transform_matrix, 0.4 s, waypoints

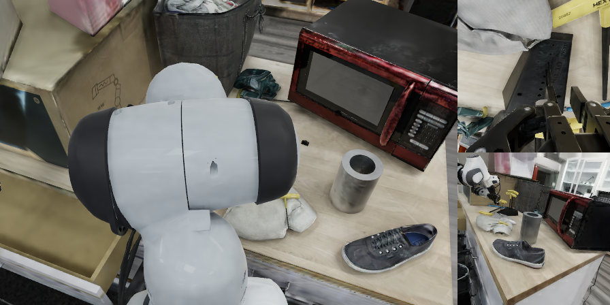R 466 227 105, 53 26 -80, -44 90 0, 22. Camera -151 -93 854, 62 22 -76, 33 -94 -1
matrix: -0.721 -0.443 0.532 0.466 -0.357 0.897 0.262 0.227 -0.593 -0.001 -0.805 0.105; gripper: 0.022

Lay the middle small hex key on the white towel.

matrix: -0.723 -0.436 0.537 0.489 -0.350 0.900 0.260 0.233 -0.596 0.000 -0.803 0.077
